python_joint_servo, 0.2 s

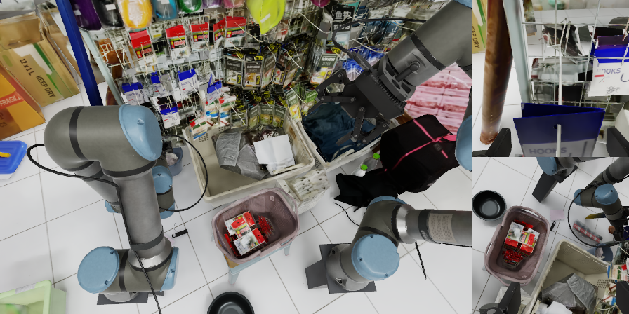R joints -38 -57 -92 -98 107 -82, 220 -184 924, -1 50 -86, 67 64 36, 87. L joints -90 -121 -149 57 108 -11, 489 333 474, 81 30 -50, 35 -94 0, 87. Camera -112 28 1367, 51 -3 -86, -4 -100 1
right.servo_j([-0.658, -0.989, -1.610, -1.711, 1.874, -1.427])
right.gripper.move(0.087)
left.servo_j([-1.571, -2.119, -2.593, 0.987, 1.888, -0.197])
left.gripper.move(0.087)

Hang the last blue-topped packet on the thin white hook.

right.gripper.move(0.088)
left.servo_j([-1.577, -2.080, -2.604, 0.958, 1.893, -0.201])
